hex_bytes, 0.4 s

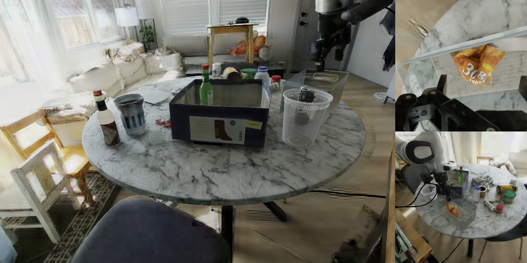R 417 165 681, 23 97 10, -84 25 -48, 88. Camera 339, -3 49 87, 100 6 0

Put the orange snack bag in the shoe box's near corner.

7F37FB80F8027FF808012
